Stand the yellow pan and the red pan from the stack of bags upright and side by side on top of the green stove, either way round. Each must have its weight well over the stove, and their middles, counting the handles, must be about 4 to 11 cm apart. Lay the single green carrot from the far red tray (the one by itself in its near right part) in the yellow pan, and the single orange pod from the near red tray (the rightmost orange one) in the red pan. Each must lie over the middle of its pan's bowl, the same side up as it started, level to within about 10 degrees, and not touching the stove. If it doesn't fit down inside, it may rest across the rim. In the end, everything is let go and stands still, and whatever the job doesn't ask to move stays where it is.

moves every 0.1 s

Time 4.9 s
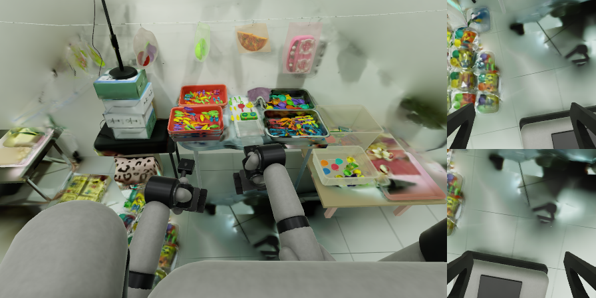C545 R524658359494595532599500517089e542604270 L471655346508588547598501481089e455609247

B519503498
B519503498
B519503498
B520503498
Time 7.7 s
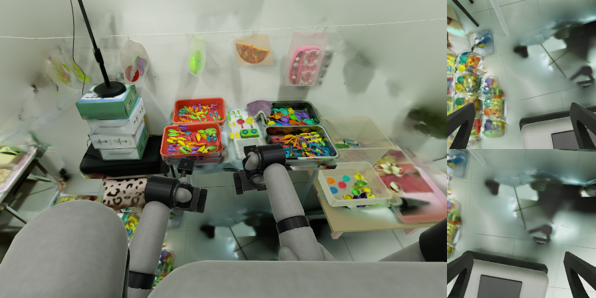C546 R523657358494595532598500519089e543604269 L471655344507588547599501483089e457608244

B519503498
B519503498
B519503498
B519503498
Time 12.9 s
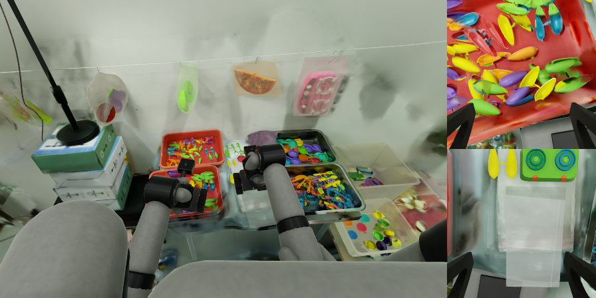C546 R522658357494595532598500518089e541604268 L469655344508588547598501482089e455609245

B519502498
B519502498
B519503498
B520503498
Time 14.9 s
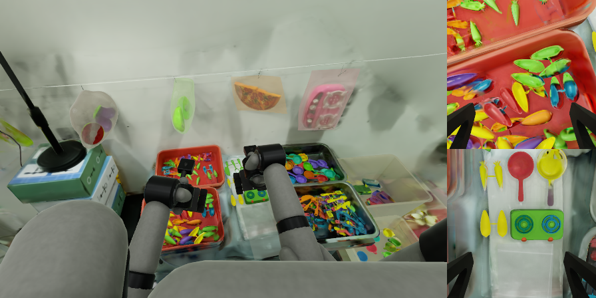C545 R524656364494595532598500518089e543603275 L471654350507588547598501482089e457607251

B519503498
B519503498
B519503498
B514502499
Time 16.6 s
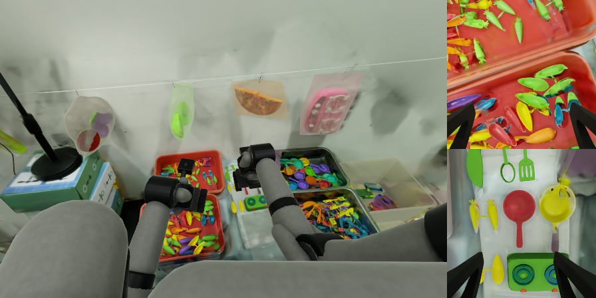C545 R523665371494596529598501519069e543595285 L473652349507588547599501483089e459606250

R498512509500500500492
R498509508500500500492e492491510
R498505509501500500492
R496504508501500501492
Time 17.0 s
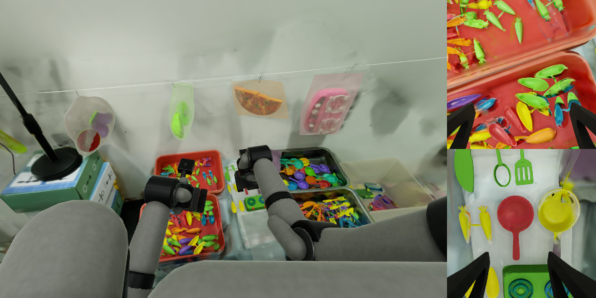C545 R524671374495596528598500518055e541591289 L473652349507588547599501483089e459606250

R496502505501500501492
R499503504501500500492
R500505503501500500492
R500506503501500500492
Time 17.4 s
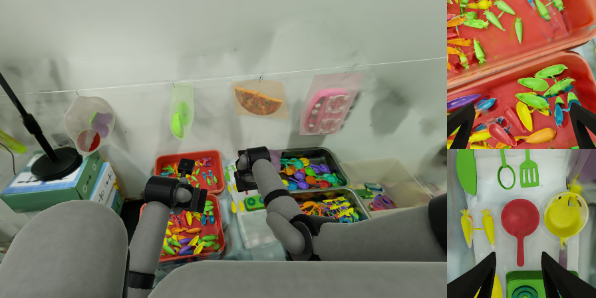C545 R523673374494596527598501519042e541590291 L473652349507588547599501483089e459606250

R501504503501500500492
R500501503501500500492
R500498504501500500492
R500499503501500500492
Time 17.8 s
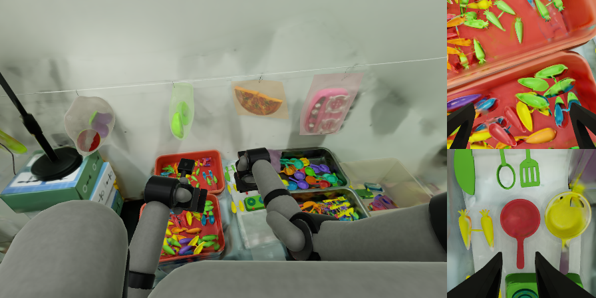C545 R523673374494596528598501519030e541589291 L473652349507588547599501483089e459606250

R501499503501500500493
R501500502
hold
hold
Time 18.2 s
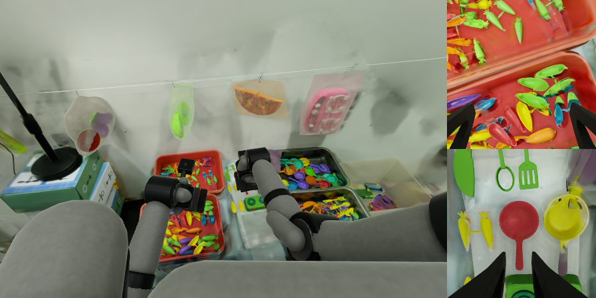C545 R523673375494596528598500519025e541589291 L473652349507588547599501483089e459606250

hold
R500502501
R500504501
R500507500
R499509500
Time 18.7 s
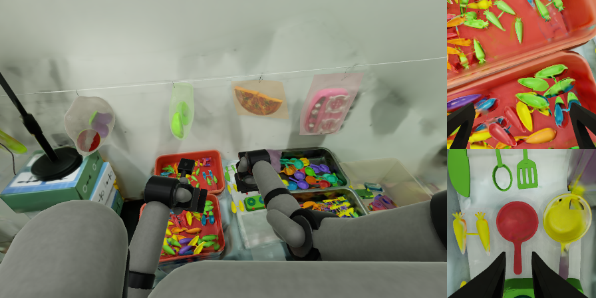C545 R523675375494596528598500519025e541589292 L473652349507588547599501483089e459606250

R499508500
R498504501
R498500502501500500495
R499499502501500500495
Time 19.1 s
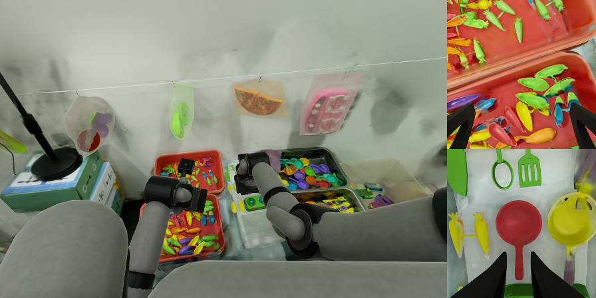C545 R523678375494596528598501519022e541587294 L473652349507588547599501483089e459606250

R500500501500500500492
R500500500500500500492
R500500500500500500492
R500500500500500500495
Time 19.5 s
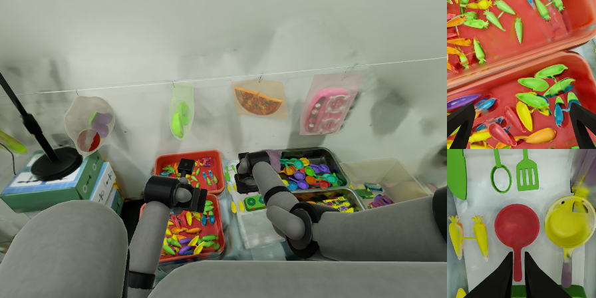C545 R523677376494596529598501518010e541587294 L473652349507588547599501483089e459606250

R499501499500500500495
R500501499500500500495
R500500499500500500495
R500501499500500500495
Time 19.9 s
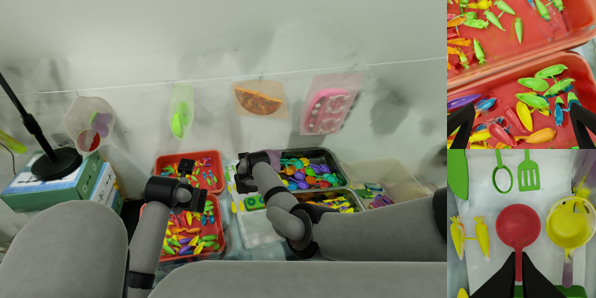C545 R523677376494595529598501519006e541587294 L473652349507588547599501483089e459606250

R500501499499500500495
R500496499499500500506
R501492499
R500484497
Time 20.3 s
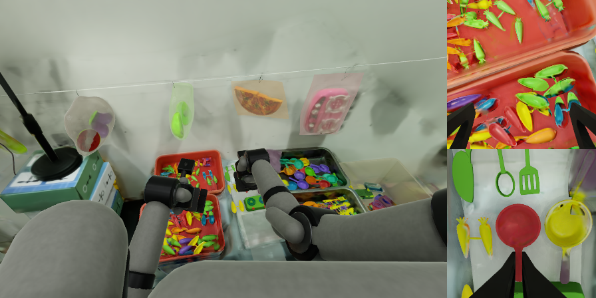C545 R522674376494595529598500519006e541589292 L473652349507588547599501483089e459606250

R502483490499499500500
R507490476499498500500
R510496466499496501500
R511506460498496501500
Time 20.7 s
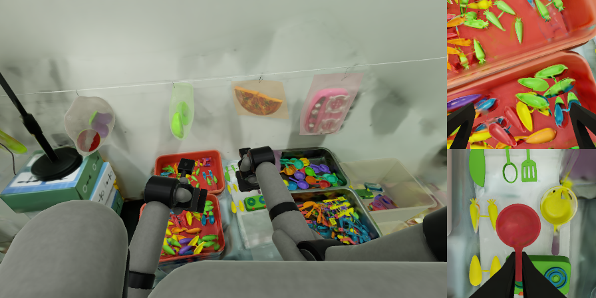C545 R524667369493595531597500523006e544597281 L473652349507588547599501483089e459606250

R512510463497497500500
R508508470497497500500
R504503479499497500500
R503503484
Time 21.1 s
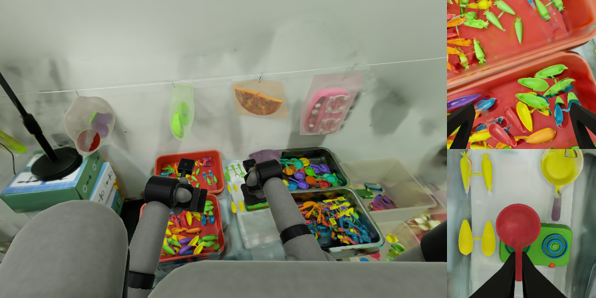C545 R528668360493595530597499526006e549603272 L473652349507588547599501483089e459606250

R501504486499498501500
R501507486
R501505488
R500503490499498501500
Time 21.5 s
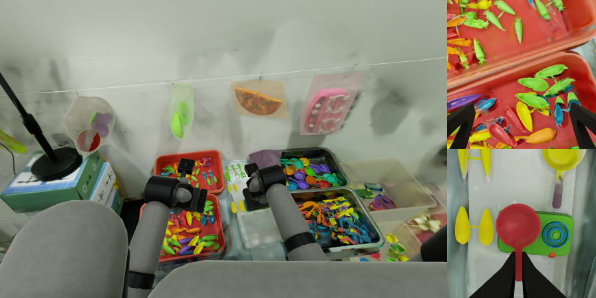C545 R529670356492595529596499527006e551604269 L473652349507588547599501483089e459606250

R499503491
R500506492
R500507494
R498505496
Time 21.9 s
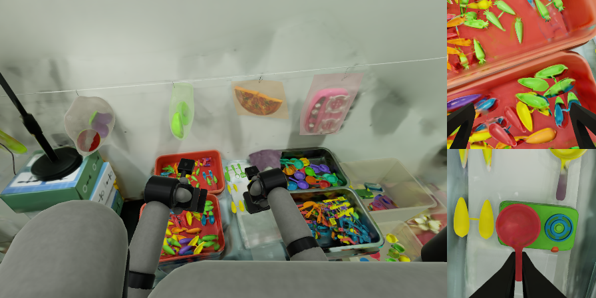C545 R529671354492596528596500528006e552605267 L473652349507588547599501483089e459606250

R498502498
R498502499
R498502499
R498502499
R498502499
R499502499
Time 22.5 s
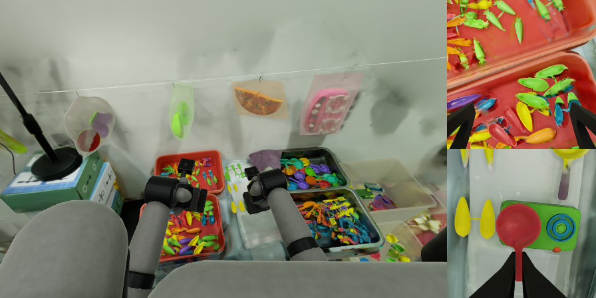C545 R529671354492596528596500528006e552605267 L473652349507588547599501483089e459606250

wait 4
R500501500
R500502500
R500502500500500500516
R500501500500500500516
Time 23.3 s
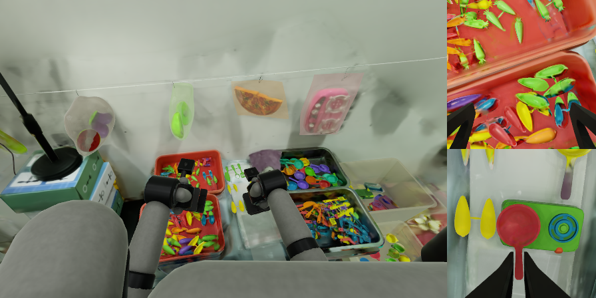C545 R529672353491596528596500529014e552605267 L473652349507588547599501483089e459606250

R499500500500500500512
hold
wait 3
R500496501
R501492501
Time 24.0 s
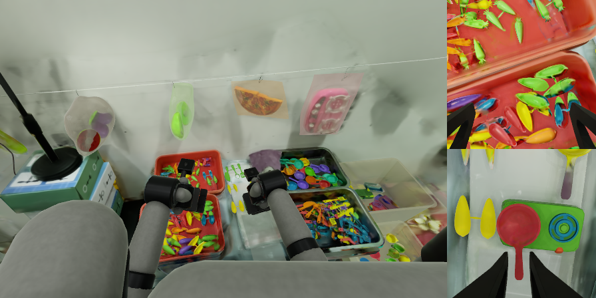C545 R529672353491596528596500529021e552605267 L473652349507588547599501483089e459606250

R502487508500501500500
R503483514500502500500
R506486527500503500500
R507491536500505501500
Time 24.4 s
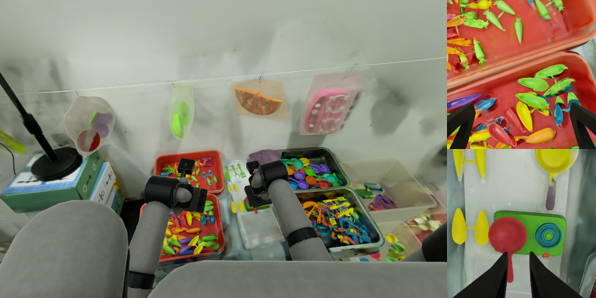C545 R531669359493596527597500525021e551603272 L473652349507588547599501483089e459606250

R506493530501504501500
R502495529502503501500
R503500527501503500500
R505501525500503500500
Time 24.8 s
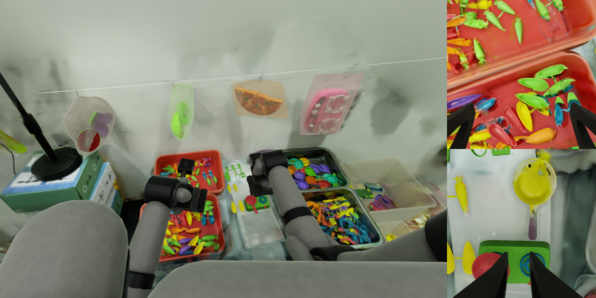C545 R533670368493596527598502521021e549598282 L473652349507588547599501483089e459606250

R503495522
R501497518502501499500
R502502513
R503504510
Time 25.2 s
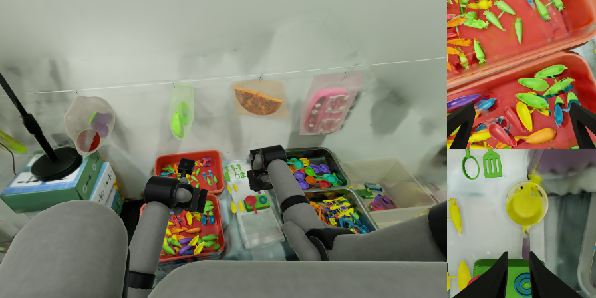C545 R533671373493596527598502519021e548594287 L473652349507588547599501483089e459606250

R503503509
R502500511
R501498509501501500500
R502499508
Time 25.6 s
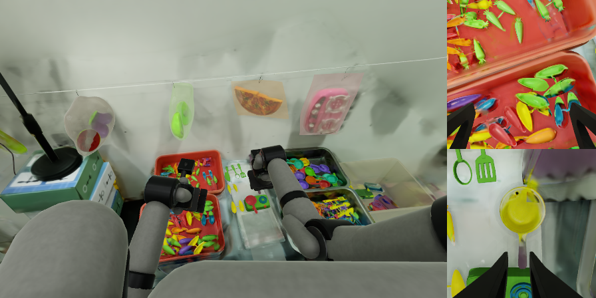C545 R534673376493596527598502519021e548592290 L473652349507588547599501483089e459606250

R502502507
R502502505
R501498505
R500496505
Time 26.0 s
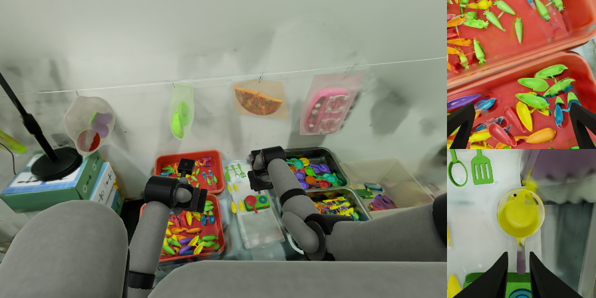C545 R534674376493596527598502518021e547591292 L473652349507588547599501483089e459606250

R501496505
R501497504
R502497503
R501497503
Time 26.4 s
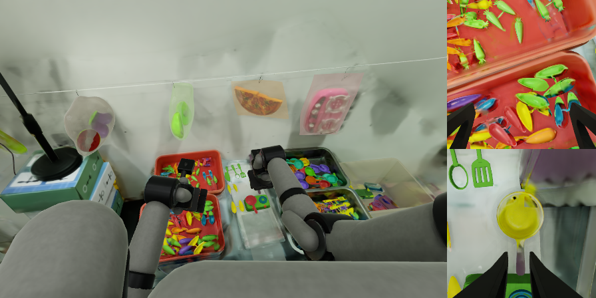C545 R534674377493596528598502519021e547590292 L473652349507588547599501483089e459606250

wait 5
R500504500
R500507501
R500510501501500499500
R501510501
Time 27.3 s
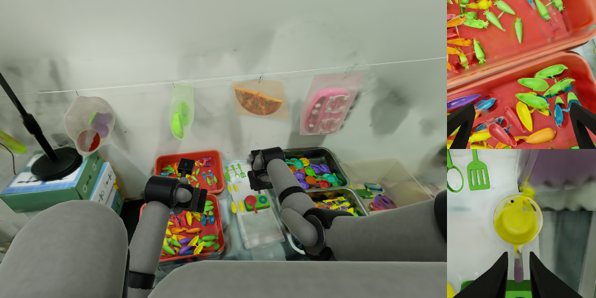C545 R535676377494596529598501519021e547589293 L473652349507588547599501483089e459606250

R500506500500500500495
R500501500500500500495
R500499501500500500492
R500500500500500500493
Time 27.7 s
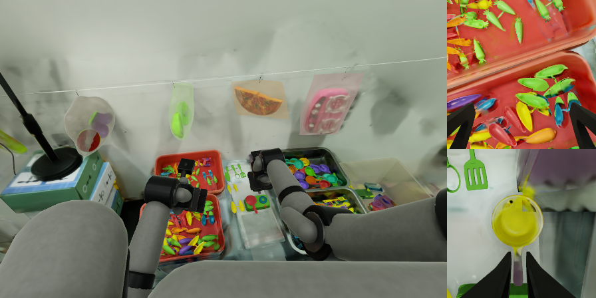C545 R535677378494596529598501518014e547588294 L473652349507588547599501483089e459606250

R500501499500500500494
R500501499500500500495
R500501499500500500495
R500501499500500500495
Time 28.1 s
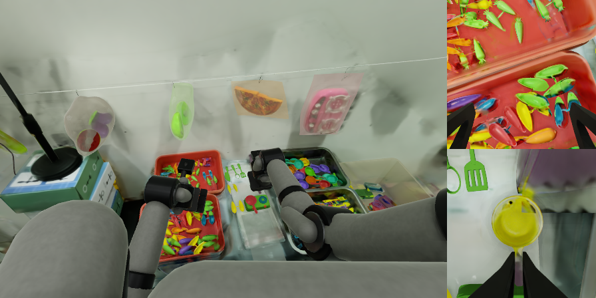C545 R535676378494596529598501518007e547588294 L473652349507588547599501483089e459606250

R500501499500500500495
R500501499500500500506
R500497499
R500492500
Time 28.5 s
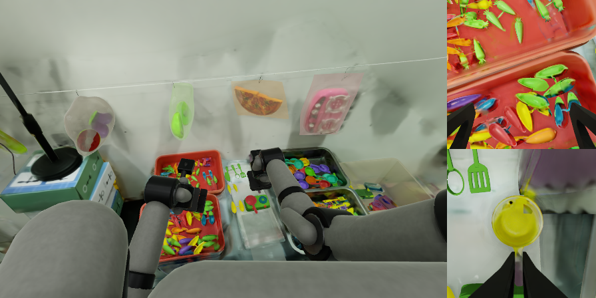C545 R534675378494595530598500519007e547589293 L473652349507588547599501483089e459606250

R501486495499499500500
R504484489
R508490475499497500500
R510498463498496501500
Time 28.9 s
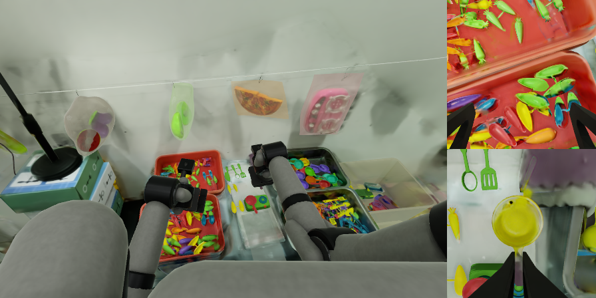C545 R535667377494595531598499521007e549594287 L473652349507588547599501483089e459606250

R513508457497496501500
R513511462497496500500
R508507471498497500500
R504503479499497500500
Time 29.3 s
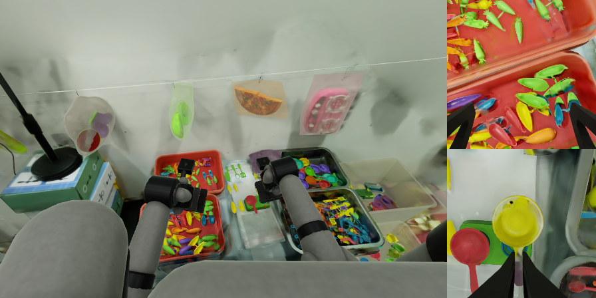C545 R539669362493595529597499526007e557602274 L473652349507588547599501483089e459606250

R503503484
R503505486
R502507486498498501500
R501506488498498501500
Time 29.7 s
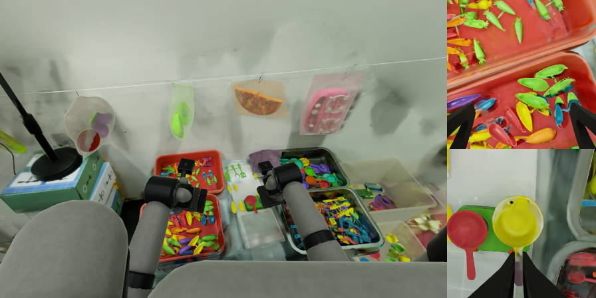C545 R541670358493595529596499528007e559604269 L473652349507588547599501483089e459606250

R501504490
R501504491
R500506492
R499507493499499501500
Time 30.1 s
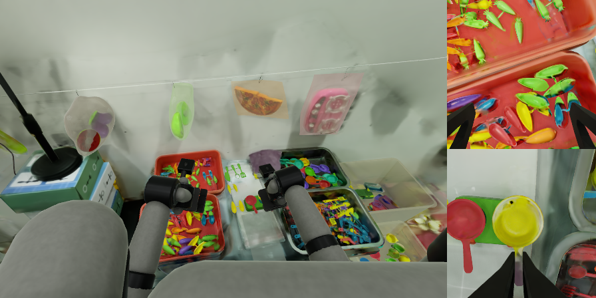C545 R541671356493596529596499528007e560605268 L473652349507588547599501483089e459606250

R499505496
R498503498
R498501500
R498501500
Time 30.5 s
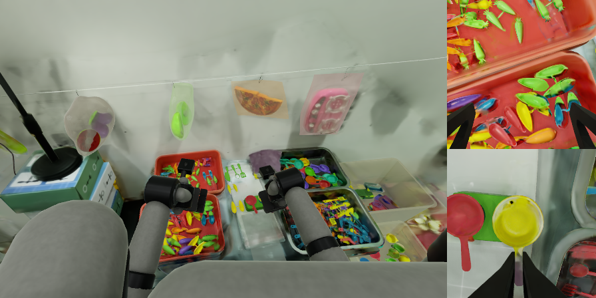C545 R542671355493596528596499529007e560605267 L473652349507588547599501483089e459606250

R498501500
hold
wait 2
R499501500
R500502500
